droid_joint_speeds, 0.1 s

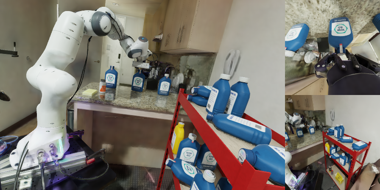R joints 10 20 2 -95 38 151 -54, 778 201 201, 55 43 -72, -60 80 1, 37. Camera -196 -661 342, 75 61 -27, 66 -74 15

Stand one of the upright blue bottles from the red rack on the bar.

[0.00, 0.03, 0.01, -0.04, 0.06, 0.05, -0.07, 1.00]
